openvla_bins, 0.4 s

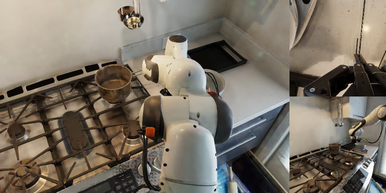R 124 7 1213, 0 66 75, -77 48 -42, 3. Camera 955, 0 -67 -74

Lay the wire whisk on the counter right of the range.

128 136 131 128 128 128 0
